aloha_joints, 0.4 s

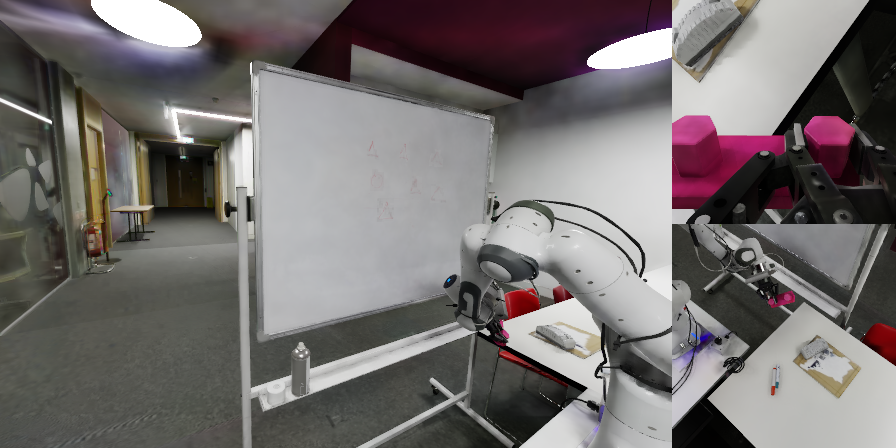R joints 53 49 -62 -135 -4 145 -31, 416 -245 86, -29 -67 -68, -56 70 -44, 36. Camera -122 857 659, 86 -49 -14, -49 -87 3
[0.933, 0.854, -1.085, -2.363, -0.069, 2.523, -0.541, 0.41]

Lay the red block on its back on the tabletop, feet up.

[0.881, 0.911, -1.114, -2.410, -0.229, 2.511, -0.684, 0.00]
